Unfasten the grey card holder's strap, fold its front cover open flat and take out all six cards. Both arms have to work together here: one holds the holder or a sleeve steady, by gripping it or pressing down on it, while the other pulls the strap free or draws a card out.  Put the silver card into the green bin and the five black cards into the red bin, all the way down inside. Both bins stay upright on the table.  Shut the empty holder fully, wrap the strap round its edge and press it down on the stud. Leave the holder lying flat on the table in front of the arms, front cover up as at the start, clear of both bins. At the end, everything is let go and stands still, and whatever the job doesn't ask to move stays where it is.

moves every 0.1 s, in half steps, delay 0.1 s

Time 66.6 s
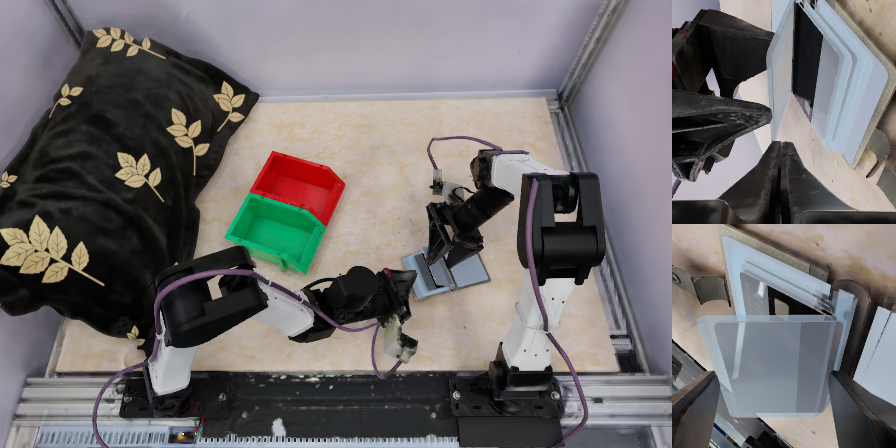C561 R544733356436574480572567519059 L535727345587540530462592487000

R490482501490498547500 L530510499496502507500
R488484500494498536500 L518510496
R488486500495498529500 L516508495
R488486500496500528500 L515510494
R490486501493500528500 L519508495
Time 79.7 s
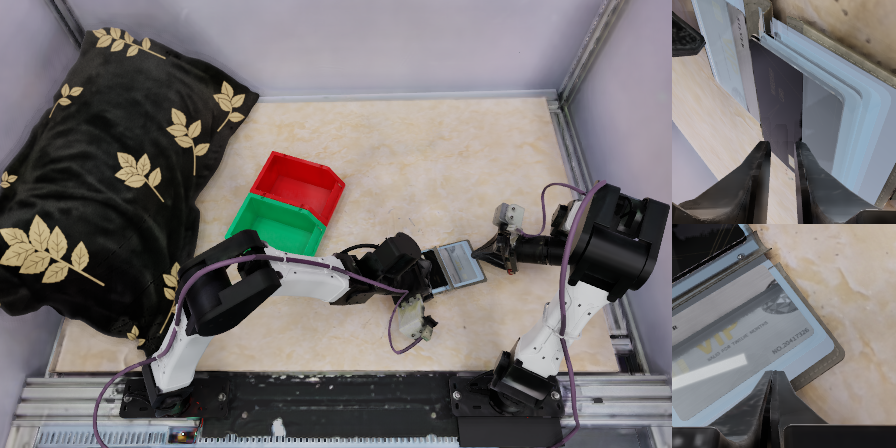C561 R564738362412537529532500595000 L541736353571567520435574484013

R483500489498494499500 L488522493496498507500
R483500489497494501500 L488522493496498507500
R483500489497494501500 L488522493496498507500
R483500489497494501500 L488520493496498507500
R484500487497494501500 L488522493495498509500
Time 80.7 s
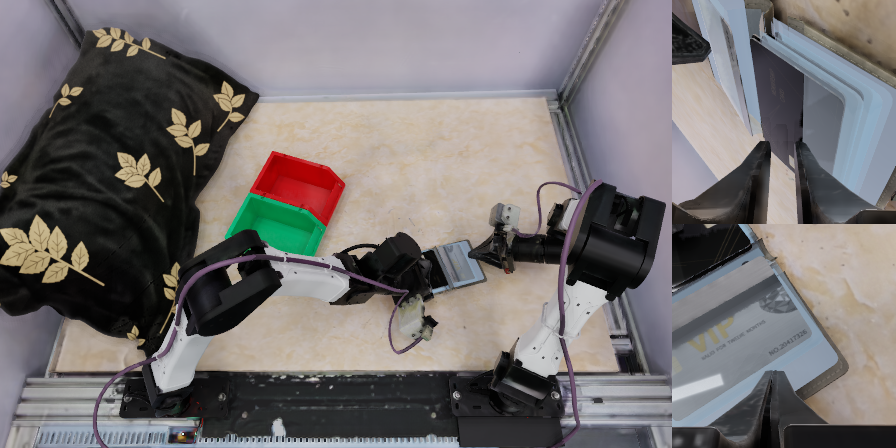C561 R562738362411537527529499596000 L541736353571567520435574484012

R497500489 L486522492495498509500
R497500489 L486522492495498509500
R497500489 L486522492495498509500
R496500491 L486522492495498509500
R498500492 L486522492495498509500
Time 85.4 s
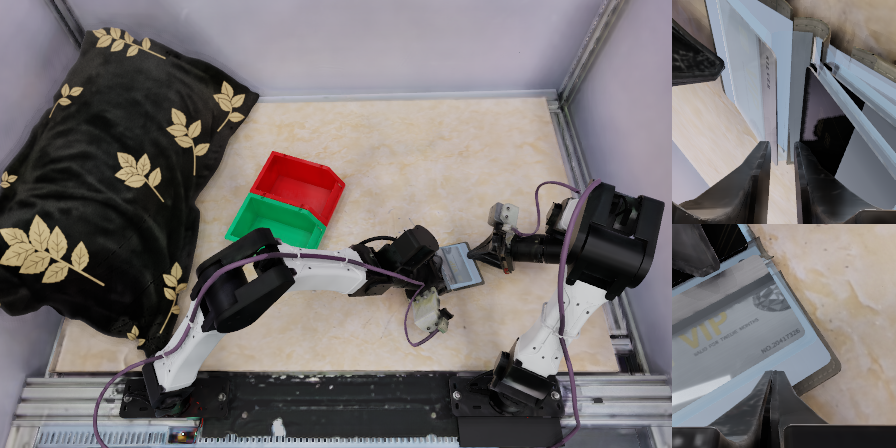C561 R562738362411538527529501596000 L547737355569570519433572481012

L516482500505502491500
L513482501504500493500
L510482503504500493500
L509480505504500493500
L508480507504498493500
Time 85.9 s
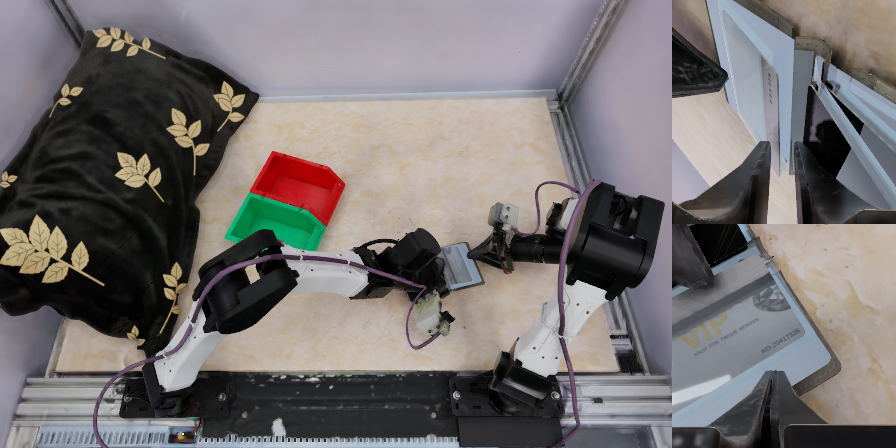C561 R562738362411538527529501596000 L548737354570569518433572481012

L507482508503498495500
L505484507
L503486506
L502488505
L502488505
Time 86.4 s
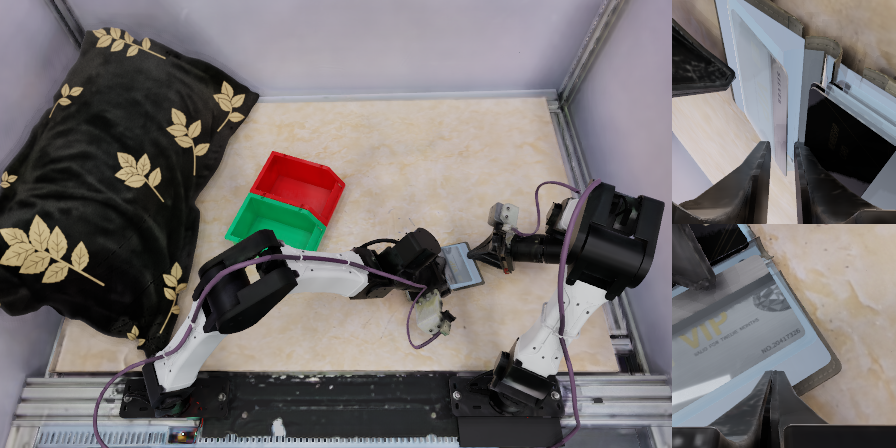C561 R562738362411537526529501596000 L549737355571568519434573482012

L502488505
L502490505
L503490504
L503490504
L501490503
L502490501
L502490501
L502490501
L502492501
L502492501
L502492501
L502492501
L502492501
L502494501
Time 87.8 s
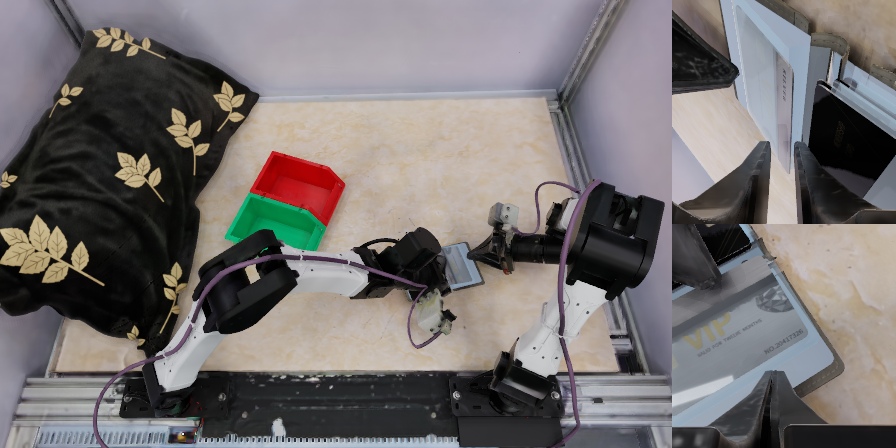C561 R562738362411537526529502596000 L549736355571568520435573482012

L500496500
L500496500
hold
hold
hold
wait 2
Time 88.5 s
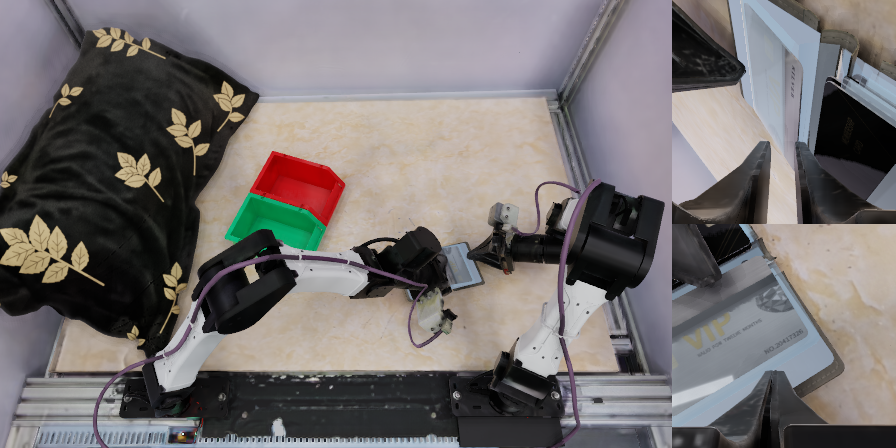C561 R562738362411537526529502596000 L549735355571567520435574482012

hold
L500506500
L500510500
L502514501
L502516501
L502516501
L502516501
L502518501
L500518500
L500518500
L500518500
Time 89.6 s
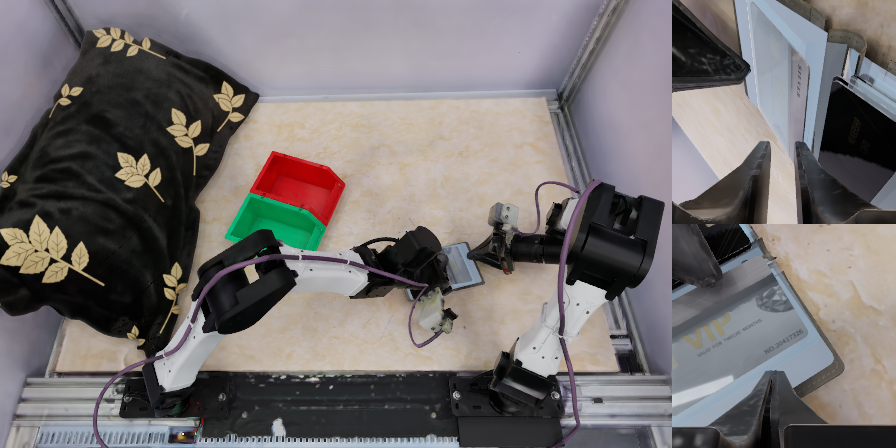C561 R562738362411537526529502596000 L550735355572566520436575482012

L498520499
L498520499
L498520499
L498516499
L497510498
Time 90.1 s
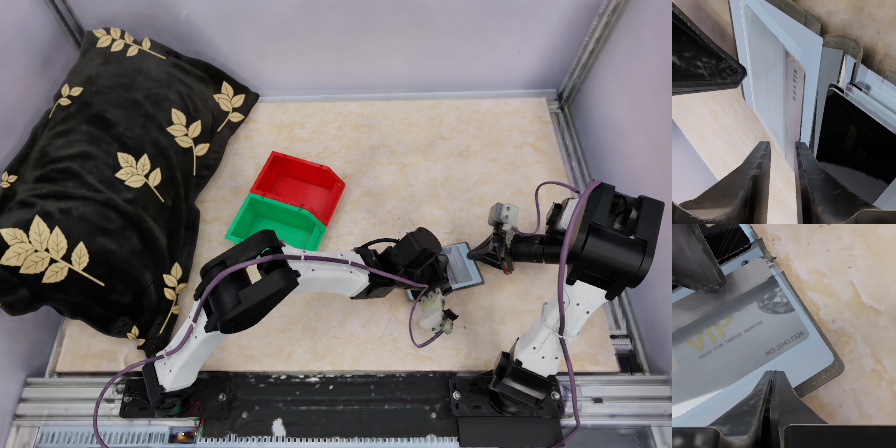C561 R562738362411537526529502596000 L550737355572567520436574482012

L498504499
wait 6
L497504498498500503500
L493508496
L492508498
L492508498
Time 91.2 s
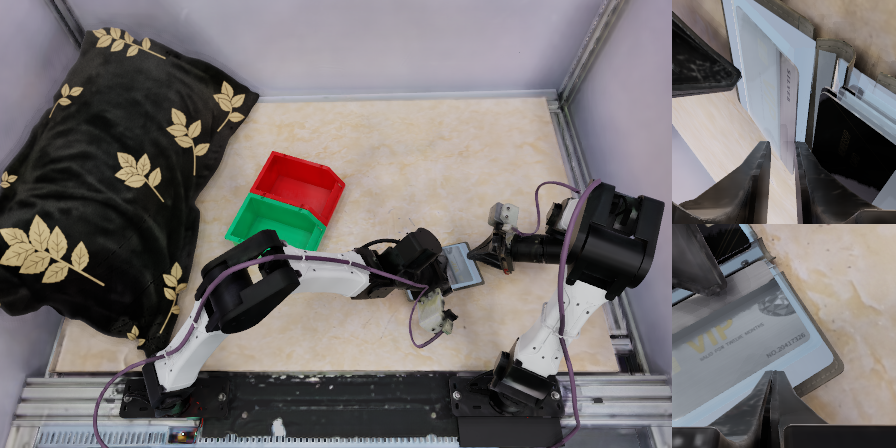C561 R562738362411537526529502596000 L550737355571567520435574482012

L493508496
L493508496
L493508496
L495508497
L495506497
L495506497
L497504498
L497502496
L499502497
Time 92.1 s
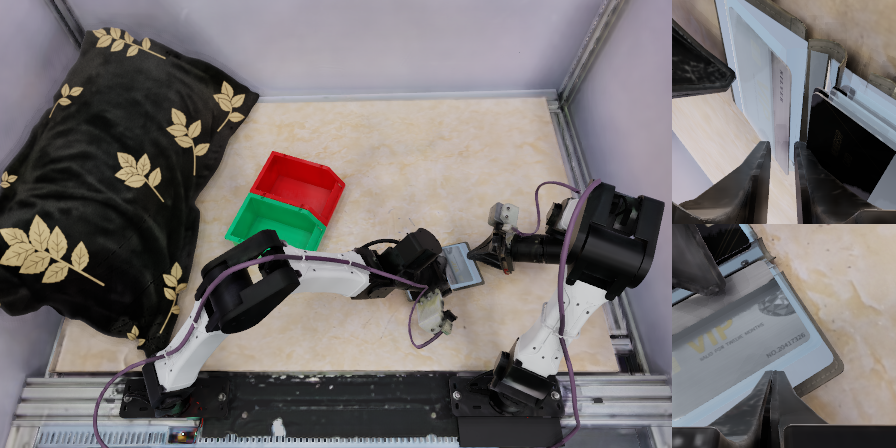C561 R562738362411537526529502596000 L550737355571568520435573482012

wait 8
L500506500
L502508501
L502508501
L502508501
L502508501
L503508499
L503506499
L503504499
hold
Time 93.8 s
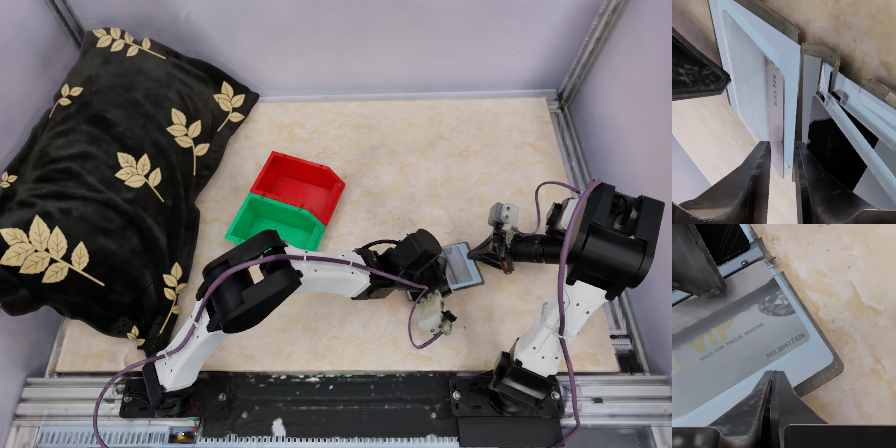C561 R562738362411537526529502596000 L550738355570568519434573482012

hold
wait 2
L503498502
L503498502
L503496502
L502496501500502500495
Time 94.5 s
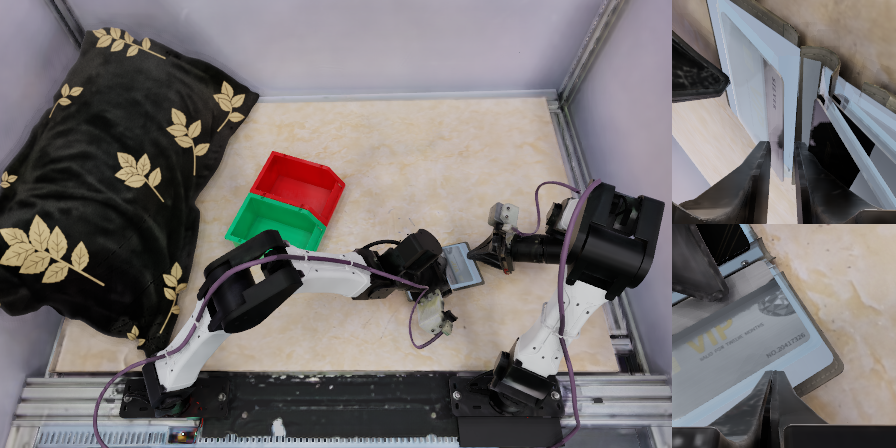C561 R562738362411537526529502596000 L550739355571568519434573482012

L500496500500502500495
L503494499500502500495
L504494497500502500495
L501494498
L500494500
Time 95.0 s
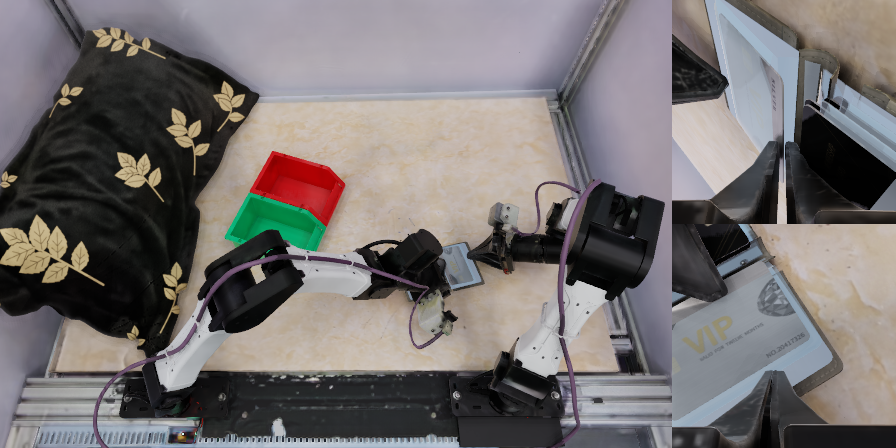C561 R562738362411537526529501596000 L550739355570568519434573481003

L500494500
L501494498
L501494498500500500506
L501494498
L501496498
L500496500
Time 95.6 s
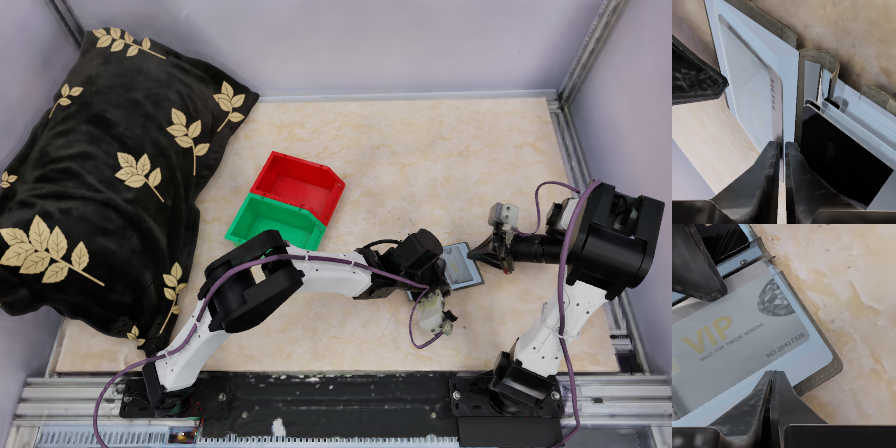C561 R562738362411537526529501596000 L550739355570569519434573482003

L500496500
L500496500
L500496500
L499496502
L499496502
L500496500
L500496500
L500496500
hold
R502510501
R502518501
R503522502
R502520501
R502520501
R502520501 L496496500503500490500
R502520501 L489496499505500482500
R502520501 L489496499505500482500
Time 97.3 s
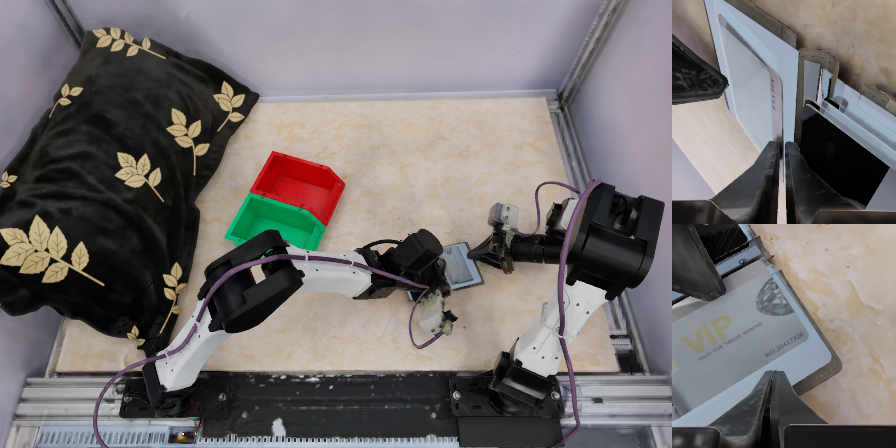C561 R562738362411537527529501596000 L550739355572567520435574482003

R502520501 L487496495505500478500
R502518501 L486498492506502476500
R503518499 L488500493505502478500
R505518496498496495500 L491502495502502485500
R505518496498496492500 L495504497499502493500
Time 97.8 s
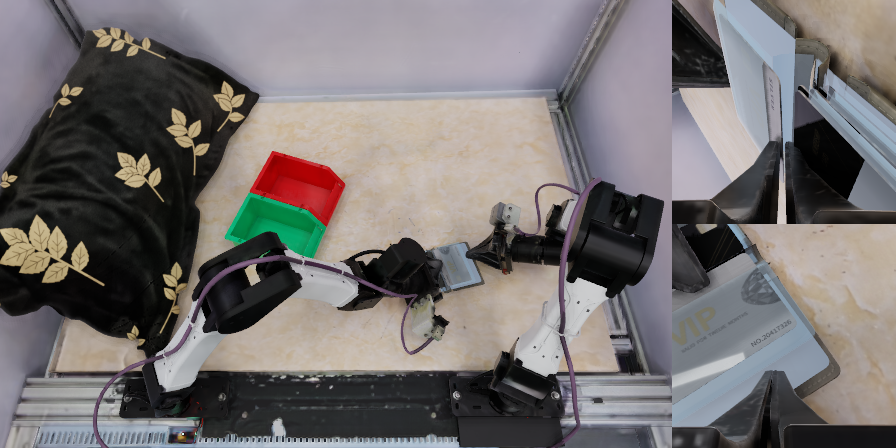C561 R561738363410534528531502595000 L548738354579557523445582485003

R505518496498496492500 L497502498
R507518495499496490500 L497504498
R507518495499496490500 L497504498
R506516497498496492500 L497502498
R505516496498496492500 L498504499
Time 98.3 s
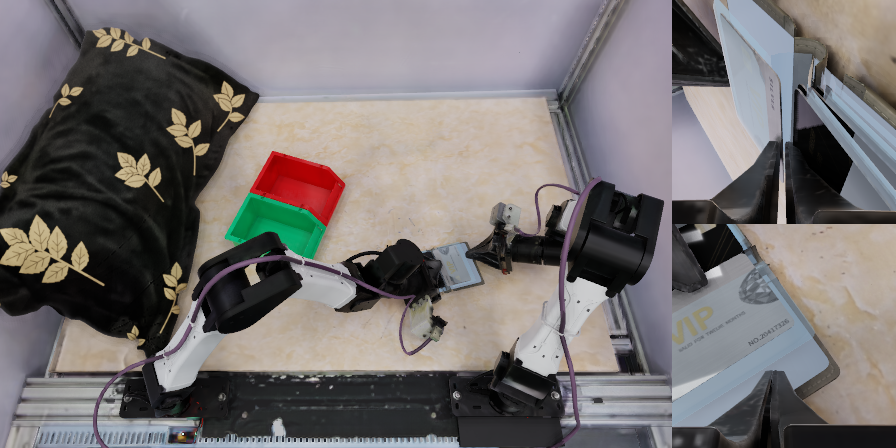C561 R561738363410533528531502595000 L548738354580556522446583485003

R505516496498496492500 L498504499
R506516497498496492500
R506516497498496492500 L498504499
R506516497498496492500 L498504499
R506516497498496492500
R506516497498496492500
R506516497498496492500
R506516497498496492500
R506516497498496492490 L482500495503500490490
R506516497498496492500 L466496491507500479498
R506516497498496492500 L453490486506500476498
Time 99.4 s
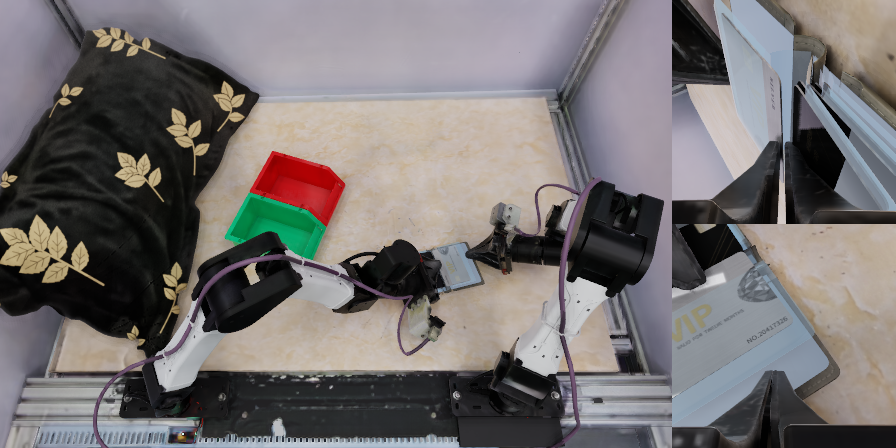C561 R561738363410533528531502595000 L546737354583551523450586487003

R506516497498496492500 L449488485505500482498
R506516497498496492500 L455484486503500490499
R505516496498496492500 L460474489501500494499
R504486497498496492500 L471458495
R503456499498496492500 L477442501503498495499
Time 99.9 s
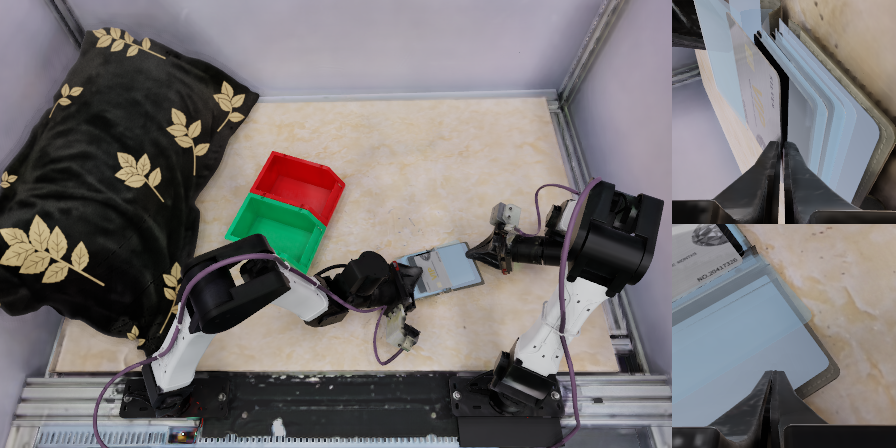C561 R561738363410533528531502595000 L535736349586547522455588487002

R503450499498496492500 L492442507506498494499
R504448500498498492500 L503448511507498492499
R501444503 L508464511508498493499
R497442505 L508480511506498497499
R496442507 L508478511507498495499
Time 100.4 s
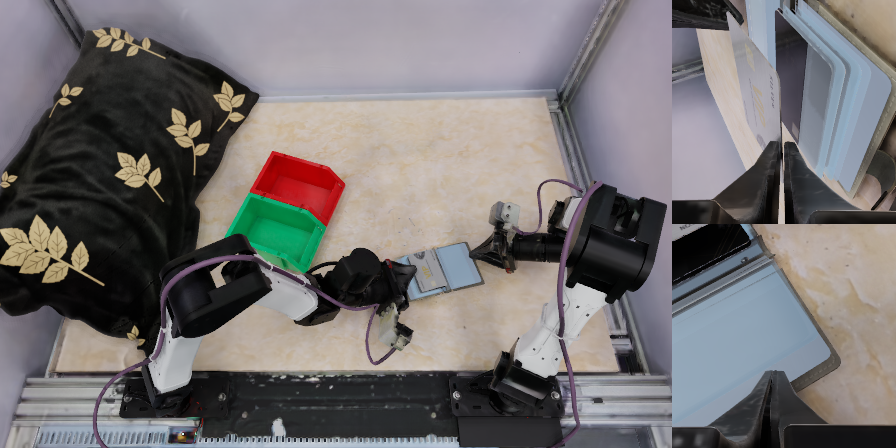C561 R563736362412540526528501596000 L534732349586547521455588486002

R495446509 L508478511507498495499
R493450508502502505500 L509476512507498495499
R493454508502502505500 L508476511507498495499
R493456508502502505500 L508476511506498494499
R493456508502502505500 L508478511506498494499
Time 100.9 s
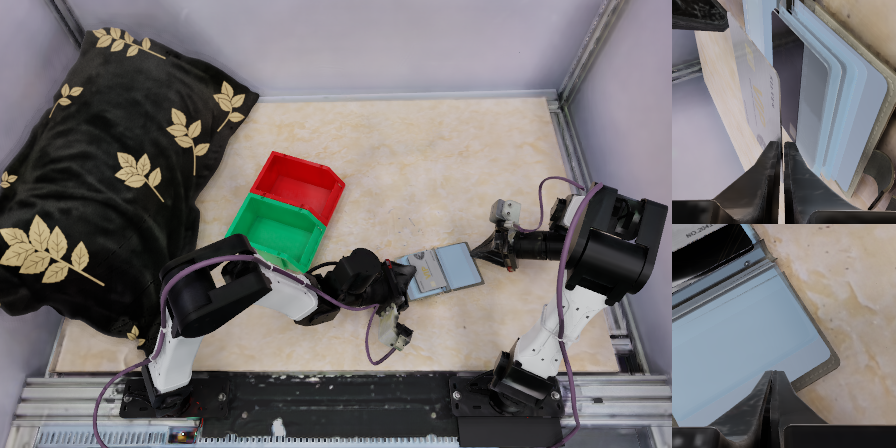C561 R563735361412540525528502596000 L533732349586547521455588486002

R494456510503502506500 L508478511506498494499
R495460509503502506500 L509480509506498494499
R493470505502502505500 L508482507505498496499
R491484500498502508500 L504488505
R493492501499502506500 L502496501
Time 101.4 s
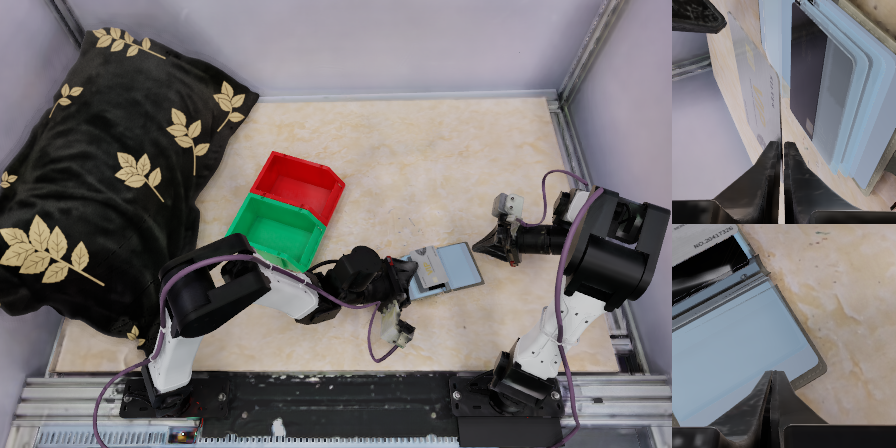C561 R563730362412540526528500596000 L534729350586545523457589488002

R496496503
L499504497
L499504497
L499504497
R502504501 L499504497
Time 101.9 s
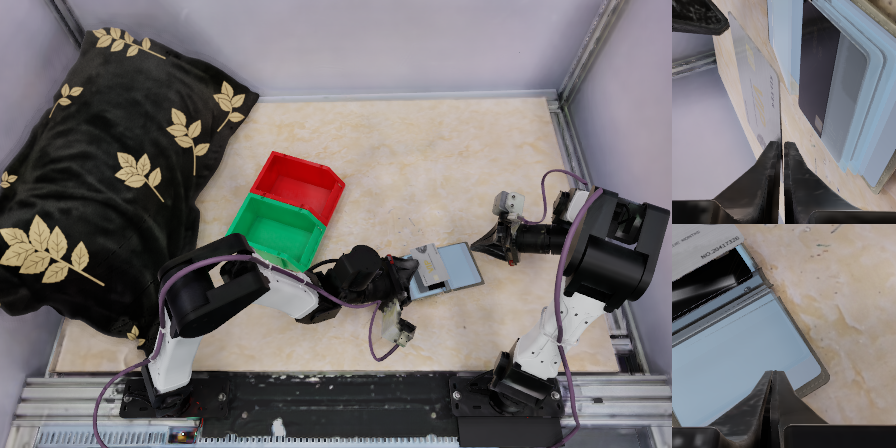C561 R562729363411537526529501596000 L535729351587544524458590488002

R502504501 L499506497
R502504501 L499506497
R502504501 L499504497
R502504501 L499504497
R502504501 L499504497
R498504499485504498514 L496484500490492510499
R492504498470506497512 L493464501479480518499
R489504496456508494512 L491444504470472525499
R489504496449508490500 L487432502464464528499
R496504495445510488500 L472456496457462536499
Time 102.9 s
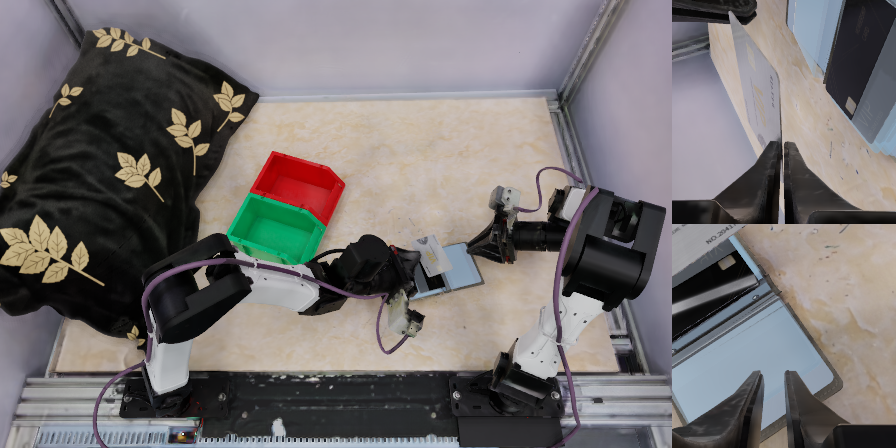C561 R559729362411540522531517593013 L537716353583548529457588479000

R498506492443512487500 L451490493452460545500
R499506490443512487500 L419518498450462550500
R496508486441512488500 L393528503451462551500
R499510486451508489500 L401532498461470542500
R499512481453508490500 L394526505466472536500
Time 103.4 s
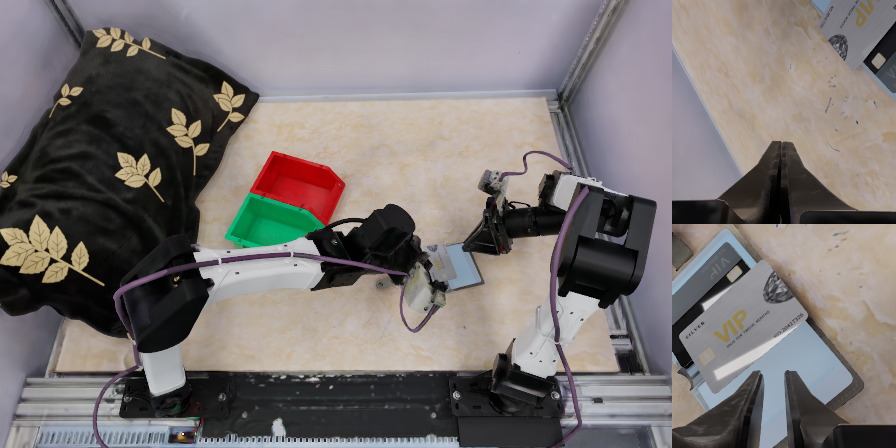C561 R557727364414549516538539584013 L530708355567568531449572453000

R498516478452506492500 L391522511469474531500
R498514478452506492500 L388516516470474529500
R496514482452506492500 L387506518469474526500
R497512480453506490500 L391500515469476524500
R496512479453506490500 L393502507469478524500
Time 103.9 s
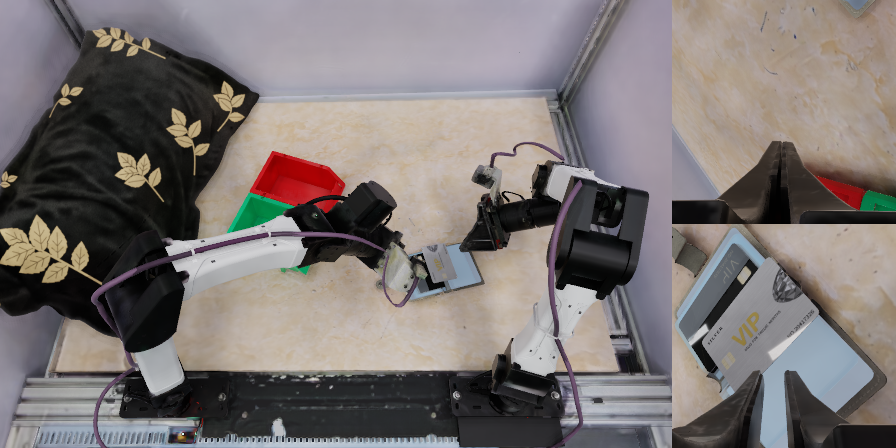C561 R556728363416553508542556571013 L513708361552579531449558437000

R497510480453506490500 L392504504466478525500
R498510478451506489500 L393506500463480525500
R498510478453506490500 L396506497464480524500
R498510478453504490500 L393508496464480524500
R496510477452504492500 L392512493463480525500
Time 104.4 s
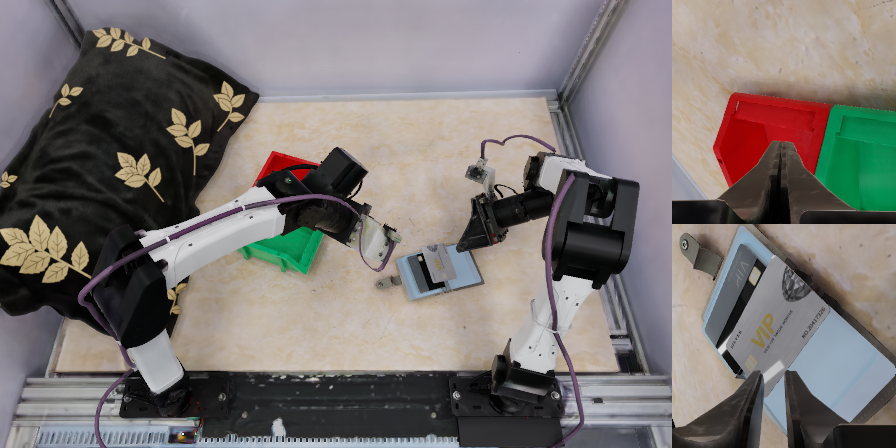C561 R554728362417556500546569555013 L496705368539588528454545424000

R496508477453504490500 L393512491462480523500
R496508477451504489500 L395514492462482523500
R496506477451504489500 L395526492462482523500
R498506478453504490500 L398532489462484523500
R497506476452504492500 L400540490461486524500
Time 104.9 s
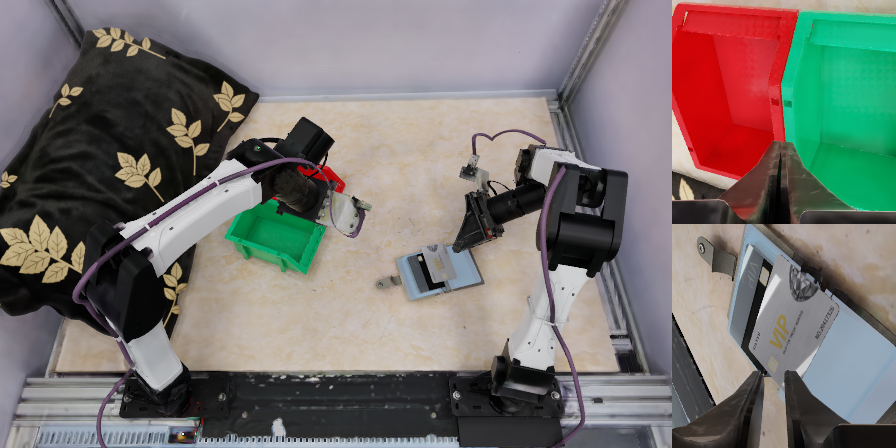C561 R553729362418556490550579536013 L477702373527593523463532413000

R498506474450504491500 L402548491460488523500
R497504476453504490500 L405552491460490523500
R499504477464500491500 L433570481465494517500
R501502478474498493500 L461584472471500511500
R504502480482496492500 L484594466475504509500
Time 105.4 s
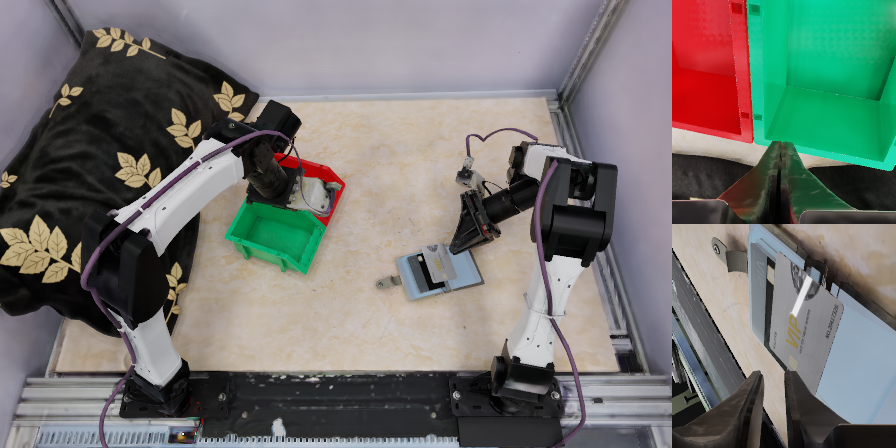C561 R551729361418555483552583519013 L462706377517597516470521407000

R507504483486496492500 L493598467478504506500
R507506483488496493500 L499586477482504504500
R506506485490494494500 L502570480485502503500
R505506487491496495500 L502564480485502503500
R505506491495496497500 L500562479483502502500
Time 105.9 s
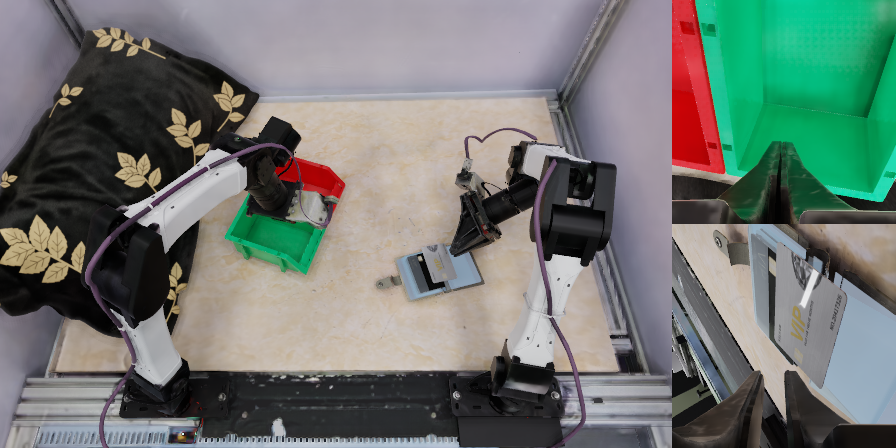C561 R552729360419555479553583515013 L462715376516598514469519407000

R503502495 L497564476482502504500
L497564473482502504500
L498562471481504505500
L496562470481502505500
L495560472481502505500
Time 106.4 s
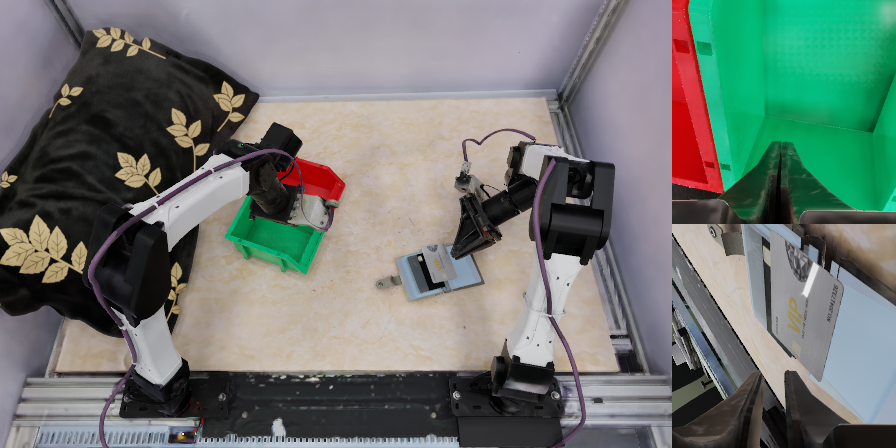C561 R552729359420556477554583514013 L462719377517597515469519407000

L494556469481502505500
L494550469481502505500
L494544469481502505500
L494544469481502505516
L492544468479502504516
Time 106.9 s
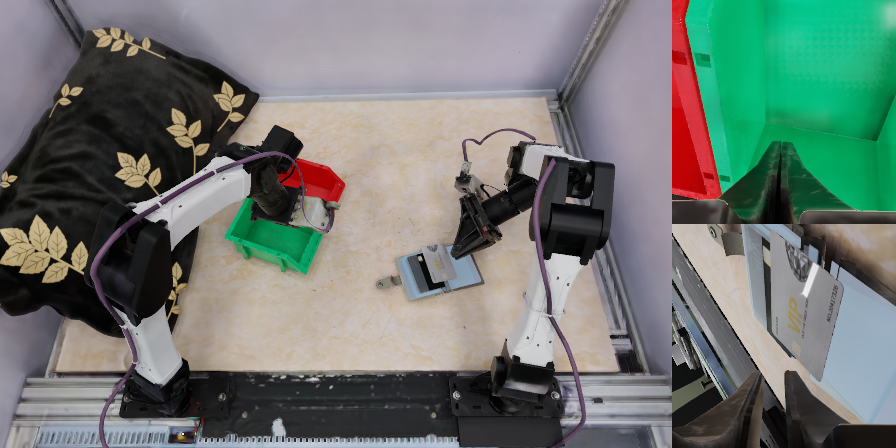C561 R552729359420556477554583514013 L462721377517598514469519407001

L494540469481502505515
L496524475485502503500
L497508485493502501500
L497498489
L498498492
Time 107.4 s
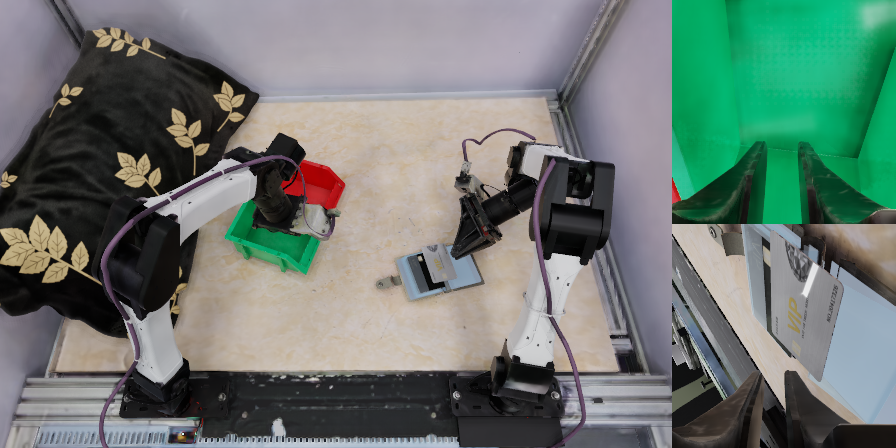C561 R552729359420556477554583514013 L462727374516599507468512406016

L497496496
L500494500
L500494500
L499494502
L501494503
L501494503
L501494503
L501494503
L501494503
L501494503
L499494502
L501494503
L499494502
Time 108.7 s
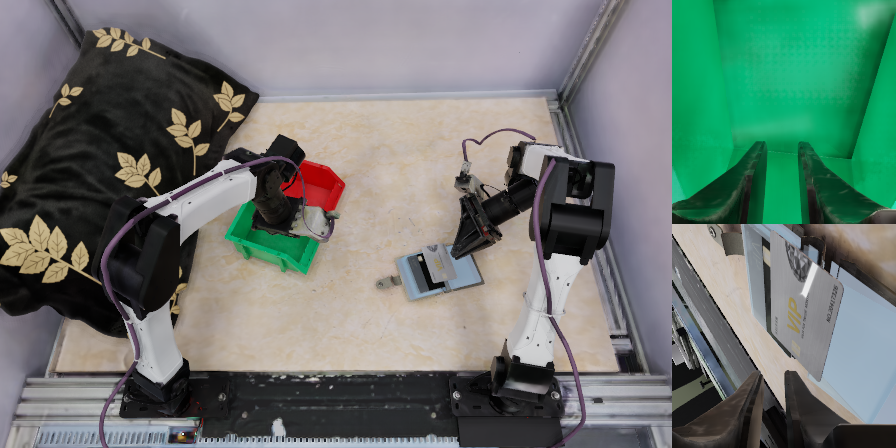C561 R552729359420556477554583514013 L461727373515599506468511406016

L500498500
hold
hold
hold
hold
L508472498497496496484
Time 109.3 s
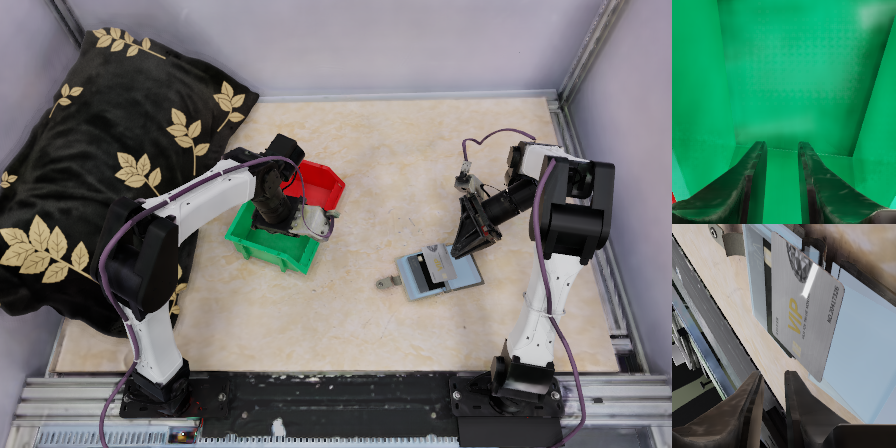C561 R552729359420556478554583514013 L461726373516599507468511406016

L519444495498492492484
L526424494498490487491
L551416490498486478500
L567426478496482475500
L565448474492482477500
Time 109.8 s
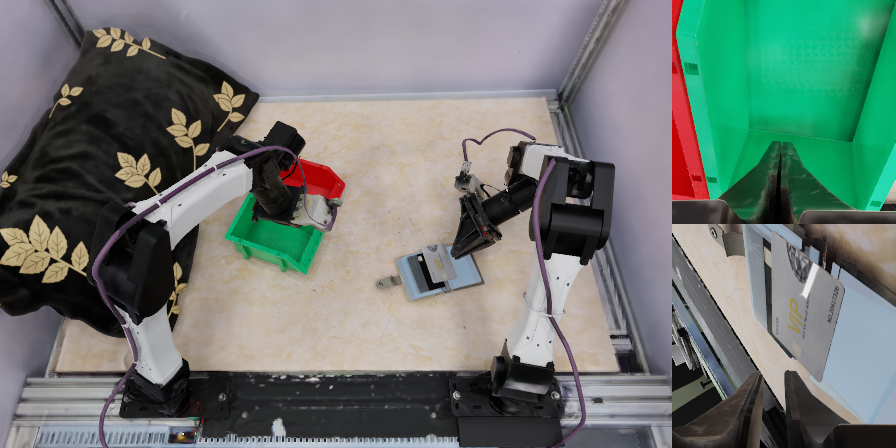C561 R552729359420556478554583514013 L466715373522597508472514405000

R504506505498502503500 L576466471492480477500
R510512510497502510500 L582476472490478476500
R514516512496504516500 L592480473493478476500
R516516509492504518500 L602480477493476471500
R517512502489506519500 L608482482497474469500
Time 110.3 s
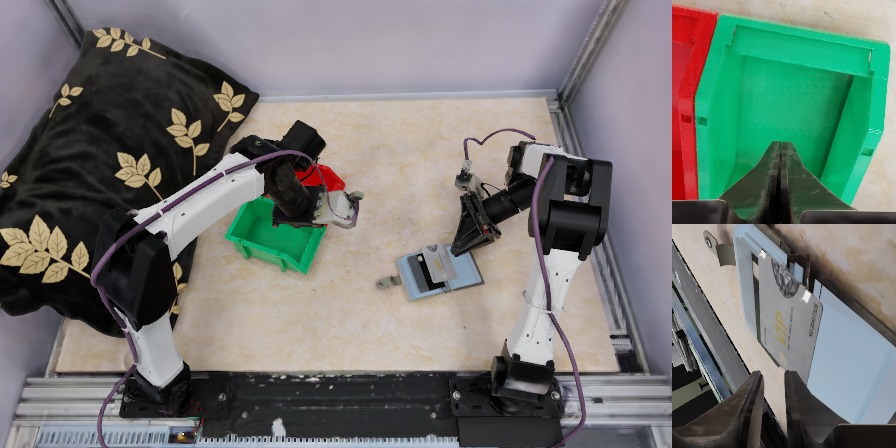C561 R553733362417552479550585514013 L479712365530595505481511402000

R516506504491504520500 L610484488498474467500
R507502499491502516500 L612492491499472465500
R501500494492502510500 L615500490497472464500
R498498487493500505500 L610506492497472464500
R495500488494500503500 L609522489495472463500
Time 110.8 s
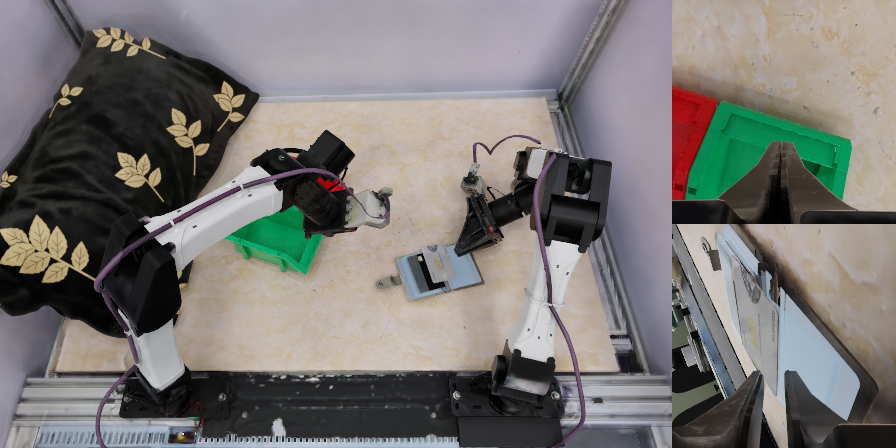C561 R555735364413546480544589512013 L496710360544590509495512401000

R496504486494500503500 L607532488494472462500
R496508486494500503500 L606534490494472462500
R496508486494500503500 L611532493494472460500
R496508486492500502500 L618532494495472459500
R496506486492500502500 L615534495494472460500
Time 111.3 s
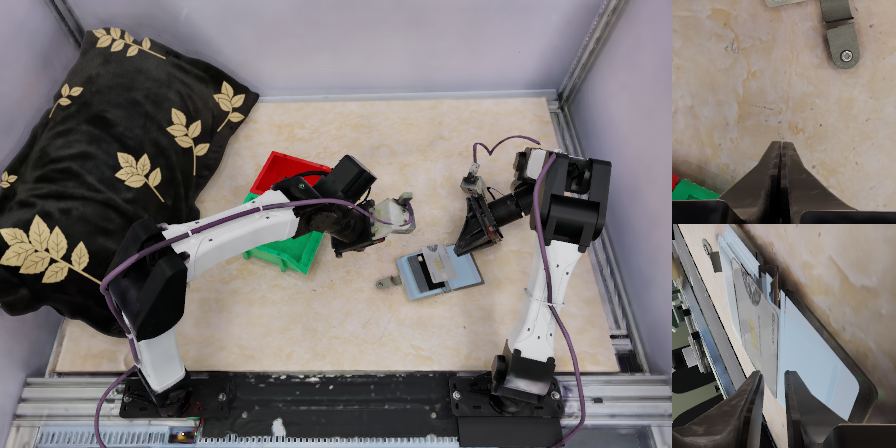C561 R555736364413545480543589512013 L511715354557581513510508401000

R496504486495500502500 L614544497494472462500
R496504486495500502500 L606546502495472463500
R498504487495500502500 L598544509498472467500
R498502487495500502500 L576532515501476473500
R497502489 L563530523503480479500
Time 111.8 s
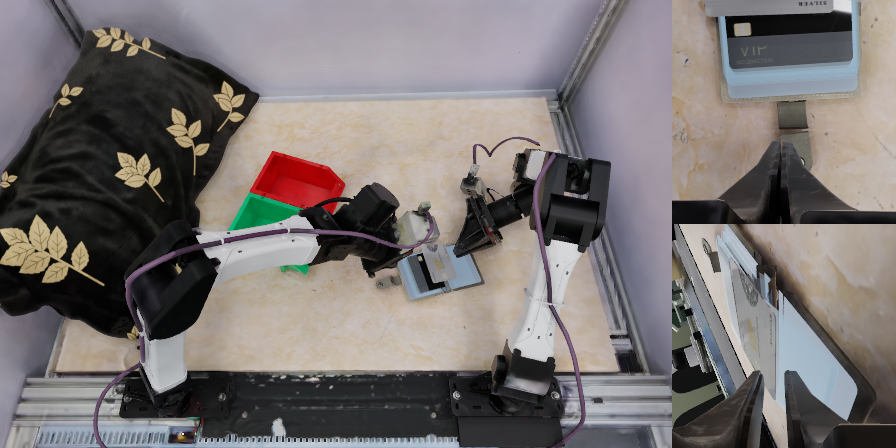C561 R555736363413544479543590511013 L526723349567573515522501402000

R498502492 L551530528503484481500
R500500496 L546536528503486486500
L539540524503488490500
L535538519503490490500
L533530518503492490500
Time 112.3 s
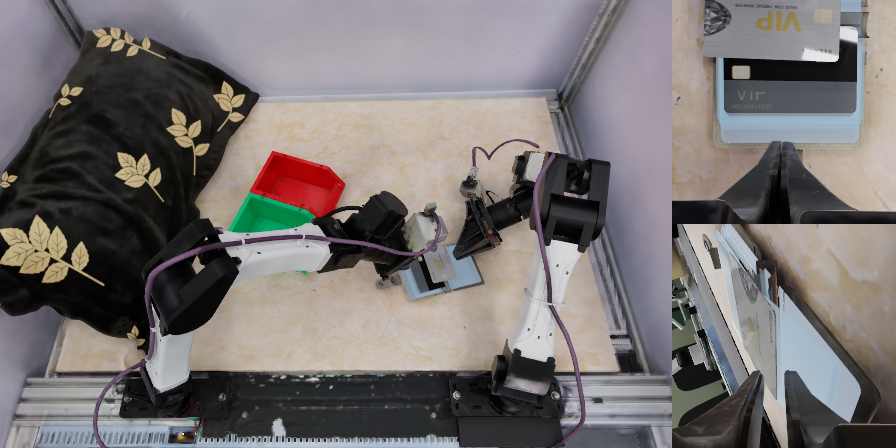C561 R554736362413544479543590510013 L531727351570569518526499403000

L533526518503492490500
L529528518505492491500
L530530516504492493500
L528526515504492493500
L524522515504494493500
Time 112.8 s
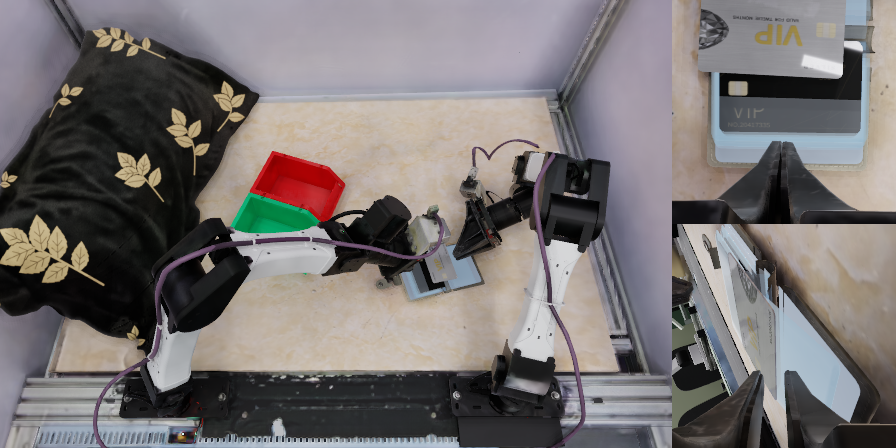C561 R554736362413544479543590510013 L533730351571568519527499404000

L521516516504494493500
L521512516504494493500
L519512515503494495500
L517514514503494495500
L516512513503494495500
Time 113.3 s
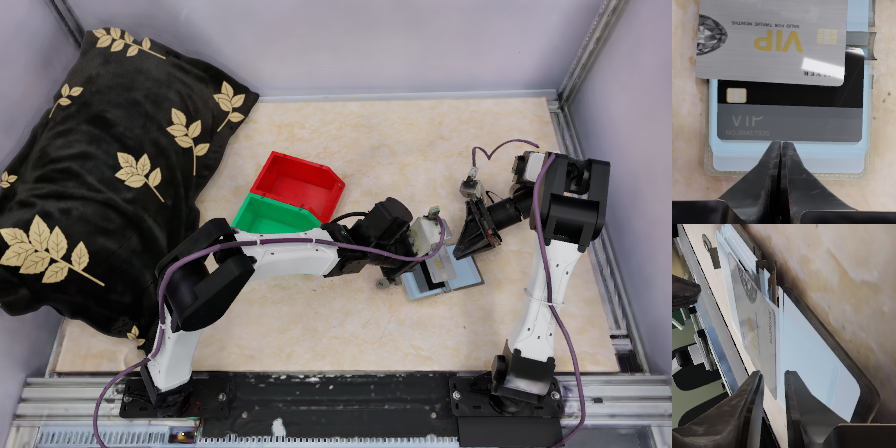C561 R554736362413544479543590510013 L534732352571567520528499404000

L514502512503496495500
L511492509503498495500
L509488505
L505492503
L503494502
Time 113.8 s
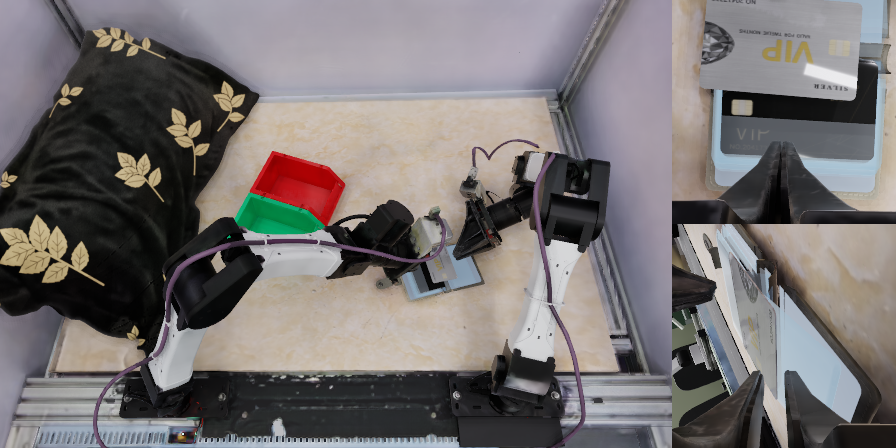C561 R554736362413544479542590510013 L535733353572566522530500405000

L502494501
L502496501
L502496501
hold
hold
